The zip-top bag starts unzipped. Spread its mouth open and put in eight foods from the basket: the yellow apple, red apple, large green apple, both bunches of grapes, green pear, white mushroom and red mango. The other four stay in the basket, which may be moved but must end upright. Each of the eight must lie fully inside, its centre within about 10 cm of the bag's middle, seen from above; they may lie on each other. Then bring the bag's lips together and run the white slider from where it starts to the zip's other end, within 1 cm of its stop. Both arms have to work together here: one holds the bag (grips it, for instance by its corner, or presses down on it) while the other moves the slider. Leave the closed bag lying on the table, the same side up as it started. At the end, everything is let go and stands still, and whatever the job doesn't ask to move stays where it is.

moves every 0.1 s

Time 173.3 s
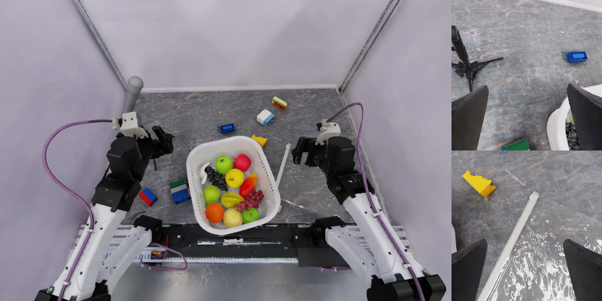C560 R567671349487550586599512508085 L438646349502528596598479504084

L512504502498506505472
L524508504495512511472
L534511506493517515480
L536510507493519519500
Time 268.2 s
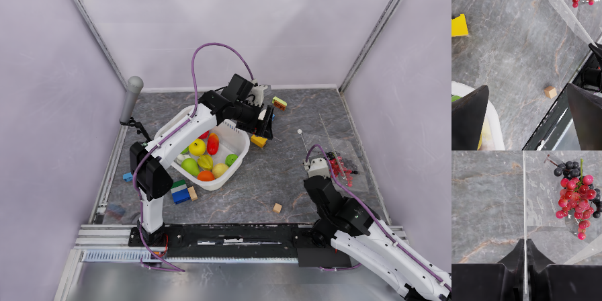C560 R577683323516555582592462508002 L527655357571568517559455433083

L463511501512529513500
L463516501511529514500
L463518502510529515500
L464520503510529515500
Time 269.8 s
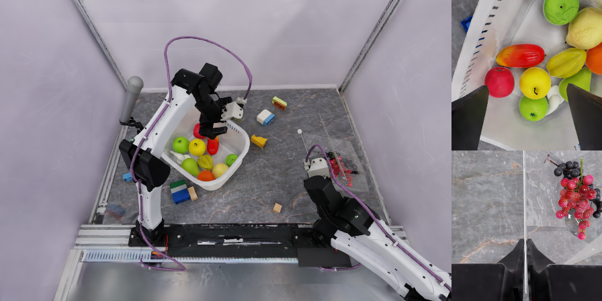C560 R577683323516555582592462508002 L485661367538592505481513403083

L458544504498526523500
L457547502497526524500
L467540499496520519500
L469535499496519517500
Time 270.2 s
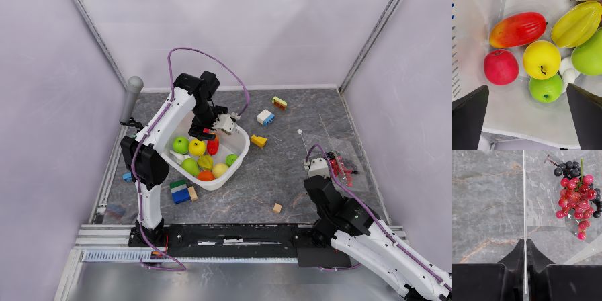C560 R577683323516555582592462508002 L476669369521598501459510409083

L472530500497517515500
L472529500498516514500
L477523500498512511500
L480517500498511509500
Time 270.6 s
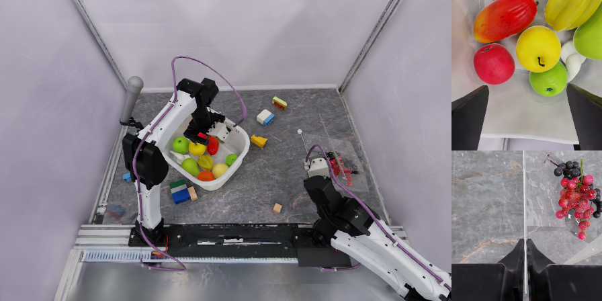C560 R577683323516555582592462508002 L470676370511599499448505415083

L483512499499510507500
L482512497498509507500
L482514495498508508500
L483512496498508507500
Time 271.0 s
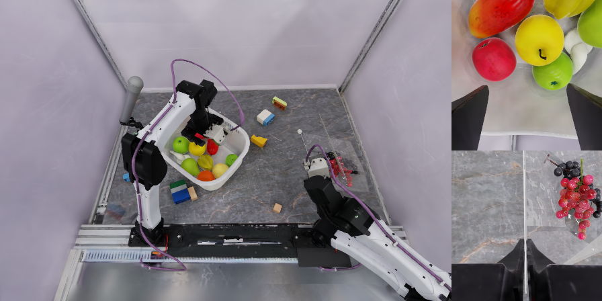C560 R577683323516555582592462508002 L467677371506600501441504419083

L484512495497507507500
L484512495497507507500
L485512495497506506500
L487511493496505505500
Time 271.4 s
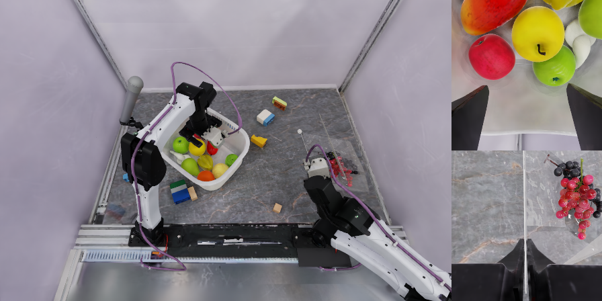C560 R577683323516555582592462508002 L465679372502600502437503423083

L490508493496503504500
L491507493496502503500
L492507492495502503500
L492507491495502503500
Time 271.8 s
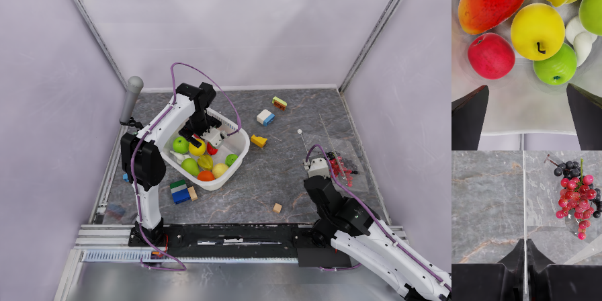C560 R577683323516555582592462508002 L464679372501600503435502424083

L493506491495501502500
L494505492496500502500
L496503494
L498501495
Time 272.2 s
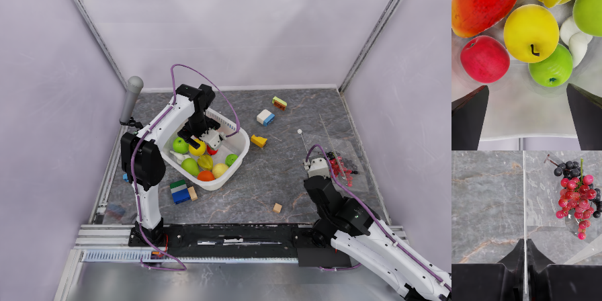C560 R577683323516555582592462508002 L463681371499600500435500424083

L499500497
L499499498
hold
hold
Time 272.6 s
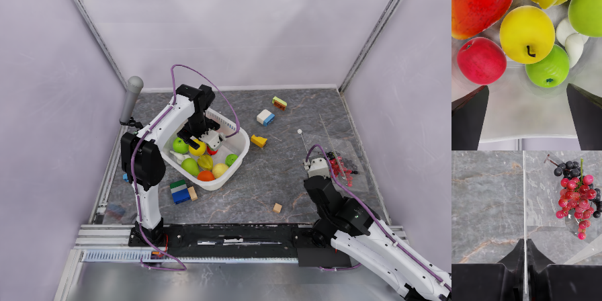C560 R577683323516555582592462508002 L463681370499600499435498424083

hold
hold
L501515500
L501529500
L501534500
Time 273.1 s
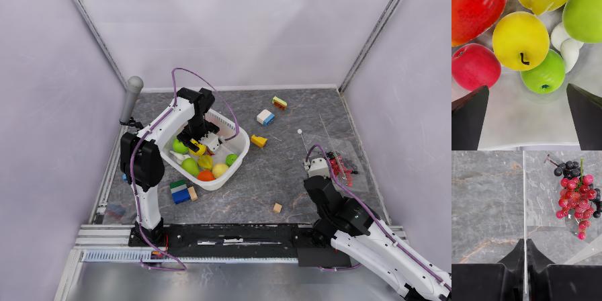C560 R577683323516555582592462508002 L461685368497600496435495424083

L504535506
L506531511505500498500
L506526511505500497500
L505524510504500498500
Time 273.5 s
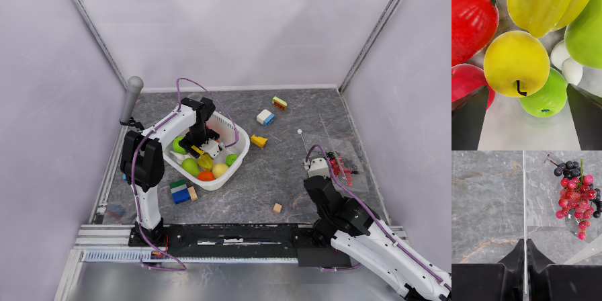C560 R577683323516555582592462508002 L461694367497600496435495424083

L506520511504500498500
L505519510504500498500
L504519508503500498500
L504516507
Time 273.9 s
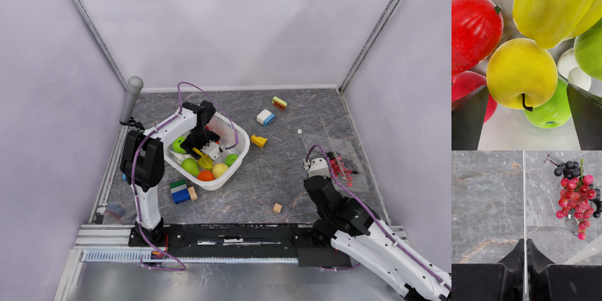C560 R577683323516555582592462508002 L462698368498600498435497424083

L504514507
L503514506
L503516505
L502518504
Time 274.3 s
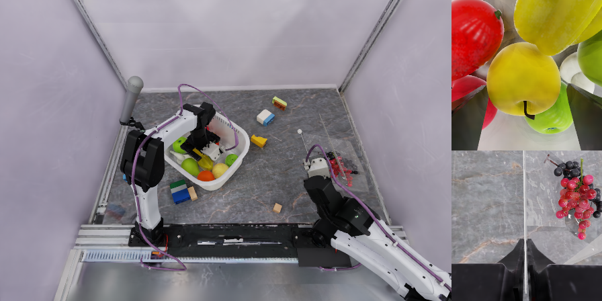C560 R577683323516555582592462508002 L462700369499600499435498424083

L503516505
L502514504
L502512504
L502512504
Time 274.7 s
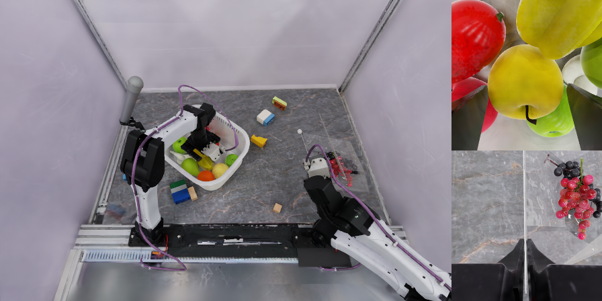C560 R577683323516555582592462508002 L462701369499600500435499424083

L502511503
L502511503
L501511502
L501511501
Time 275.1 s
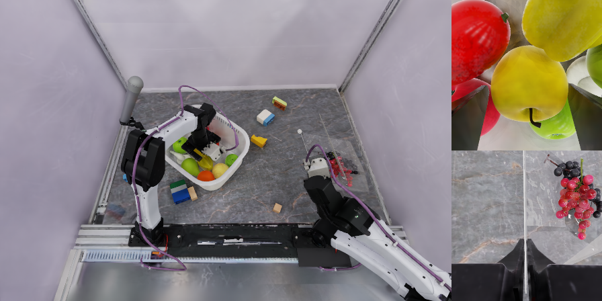C560 R577683323516555582592462508002 L462702370499600500435500424083

L500508500
L501503500
L501500500
L501498499
